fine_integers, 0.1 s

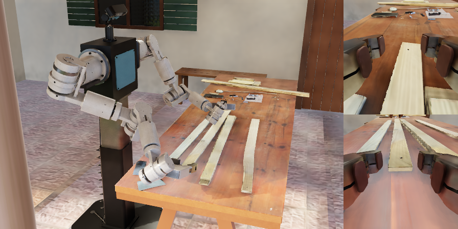R 449 -105 22, 7 94 -33, 100 -9 -4, 85. L 448 772 39, -16 93 -34, 99 16 -3, 87. Camera 945 -1676 888, -32 88 -34, 94 34 0
44907,-10513,2184,-15428,-13726,-10535,8513,44768,77188,3858,-13314,-15321,-8954,8699

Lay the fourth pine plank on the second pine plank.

44909,-10521,2181,-15431,-13725,-10535,8444,44752,77198,3868,-13304,-15329,-8957,8695
